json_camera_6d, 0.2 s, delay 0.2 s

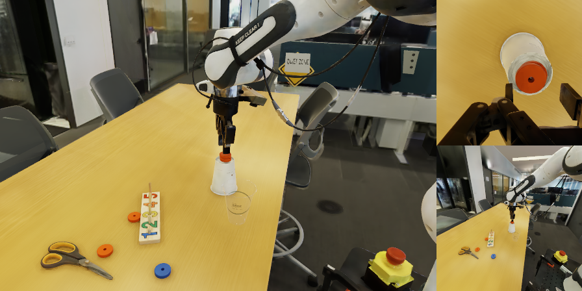R 18 4 933, -2 90 43, 24 42 -87, 55. Camera 555, 3 -90 -43
{"arm": {"position": [0.018, 0.004, 0.933], "rotation": [0.971, -0.083, 0.225, 0.239, 0.424, -0.874], "gripper": 0.055}}

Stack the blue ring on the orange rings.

{"arm": {"position": [-0.009, 0.032, 0.860], "rotation": [0.971, -0.075, 0.226, 0.237, 0.420, -0.876], "gripper": 0.056}}
